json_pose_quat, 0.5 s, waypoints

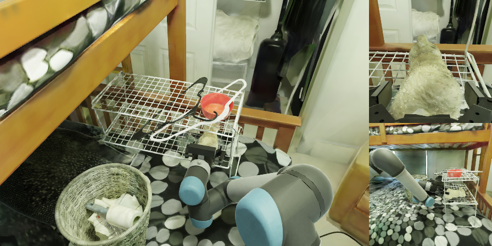R 770 5 223, 69 -68 -23, -70 -71 1, 85. Camera 144 470 989, 66 -38 -65, -50 -87 0
{"arm": {"position": [0.770, 0.005, 0.223], "rotation": [0.238, 0.725, -0.295, 0.575], "gripper": 0.085}}

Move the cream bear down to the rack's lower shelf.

{"arm": {"position": [0.724, 0.051, 0.237], "rotation": [0.236, 0.724, -0.295, 0.576]}}
